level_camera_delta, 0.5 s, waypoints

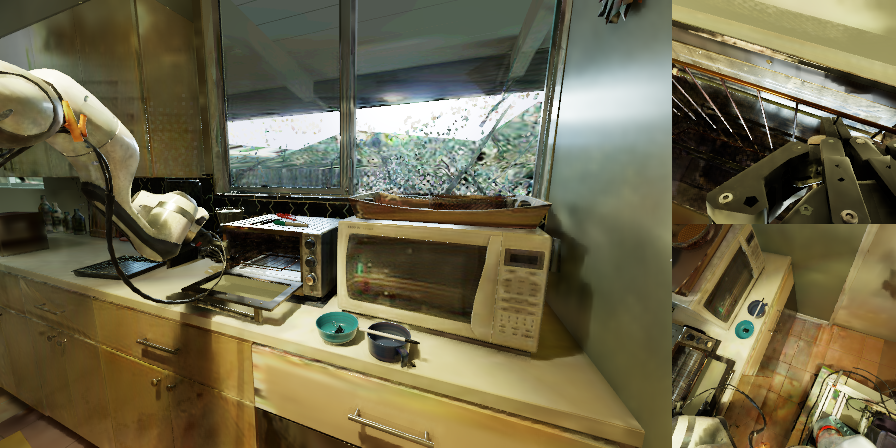R -371 282 918, 48 64 60, -88 34 34, 4. Camera 431, 0 17 99, 100 0 0

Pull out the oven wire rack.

R489498469498501500496
